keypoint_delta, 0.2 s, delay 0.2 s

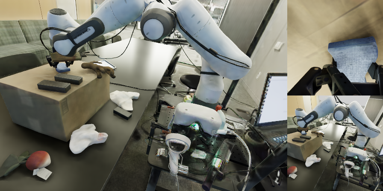R -449 371 807, -25 91 32, -79 0 -62, 54. Camera 644, 8 52 85, 99 -14 0

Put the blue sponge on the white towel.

R507474501469502473532502522
